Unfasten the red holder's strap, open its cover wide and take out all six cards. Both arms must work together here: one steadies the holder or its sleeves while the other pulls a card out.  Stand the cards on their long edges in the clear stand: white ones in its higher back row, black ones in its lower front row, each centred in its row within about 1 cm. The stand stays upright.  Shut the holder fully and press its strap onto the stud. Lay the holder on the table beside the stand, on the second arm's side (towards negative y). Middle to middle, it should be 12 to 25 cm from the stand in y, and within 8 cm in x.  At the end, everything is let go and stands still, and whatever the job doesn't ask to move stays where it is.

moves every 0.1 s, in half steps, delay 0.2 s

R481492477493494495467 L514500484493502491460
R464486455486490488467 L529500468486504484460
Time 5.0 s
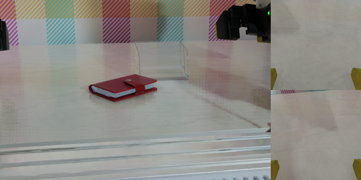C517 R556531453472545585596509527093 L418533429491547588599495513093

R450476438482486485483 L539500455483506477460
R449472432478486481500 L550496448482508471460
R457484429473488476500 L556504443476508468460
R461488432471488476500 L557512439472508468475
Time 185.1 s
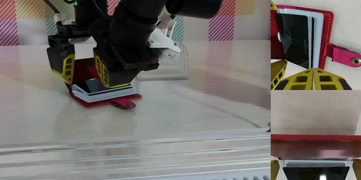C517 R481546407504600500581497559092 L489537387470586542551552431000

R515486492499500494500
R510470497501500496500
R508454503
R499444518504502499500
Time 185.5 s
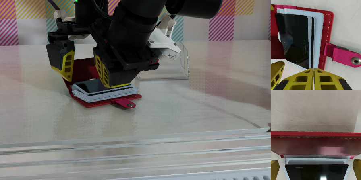C517 R481545407503600501581497559092 L489537387470586542551552431000

R496444530506502497500
R502468529505504495468
R513496524502504488468
R524526517497504481482
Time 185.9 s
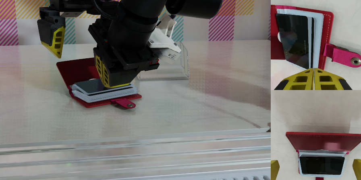C517 R474532412494600506581502559078 L489537387470586542551552431000

R524540515497502479500
R520548517497502479500
R522556517497502479500
R522556515497502479500
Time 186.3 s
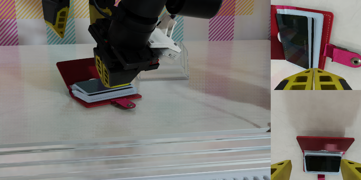C517 R473528414492599507581503558061 L489537387470586542551552431000

R525554512497502479500
R525550510497502479500
R523550507497502479500
R525552508497502479500
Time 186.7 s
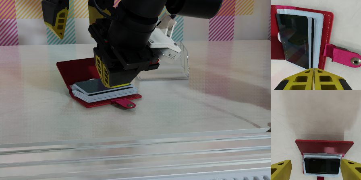C517 R472529415492599507581503558061 L489537387470586542551552431000

R525554506497502479500
R524548503497502481500
R520532503498502486500
R512514502499502492500
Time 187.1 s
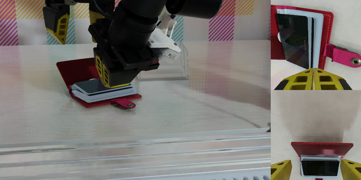C517 R474534416498600505582499558061 L489537387470586542551552431000

R506502501
hold
hold
hold
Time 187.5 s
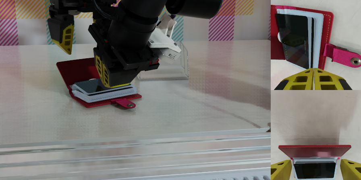C517 R476536416502600505582496557061 L489537387470586542551552431000

hold
L497502508500506500500
L494502513500510500500
L490504517500512500500
L484502512500510500500
L482502512500506502500
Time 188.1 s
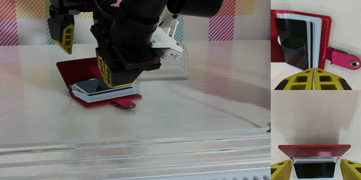C517 R476535416502600505582496557061 L490538388473586543549551429000

L484500512
L486500514
L482502512
L483500508
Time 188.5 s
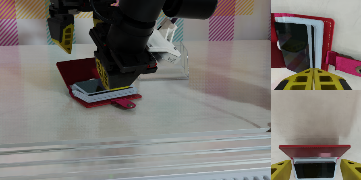C517 R476535416502600505582496557061 L489539390473586543547551428000

L486498502
L488496500
L486496500
L486496500
